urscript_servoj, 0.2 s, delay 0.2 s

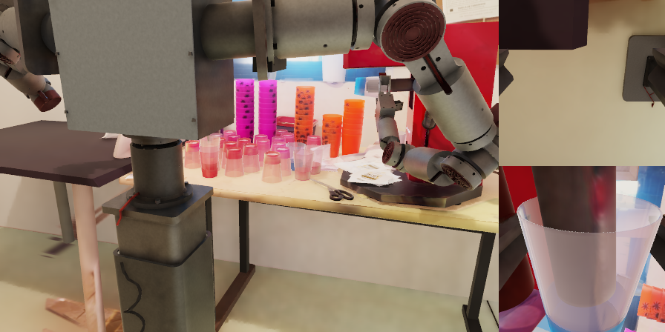R joints 114 -55 -115 -67 65 -34 68, 630 -392 324, 91 14 38, 38 4 -92, 71. L joints 36 47 -64 -114 -80 130 -69, 308 471 184, -3 1 -100, 0 -100 -1, 82. Camera -682 -428 456, 89 33 -30, 34 -94 -1
servoj([1.9928, -0.9531, -2.0011, -1.1727, 1.1303, -0.6012, 1.1894]) # right
rq_move(36) # right
servoj([0.6283, 0.8255, -1.1239, -1.9839, -1.4046, 2.2755, -1.2118]) # left
rq_move(2) # left

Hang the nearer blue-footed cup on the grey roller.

servoj([1.9844, -0.9222, -2.0054, -1.1686, 1.1411, -0.6066, 1.2323]) # right
rq_move(55) # right
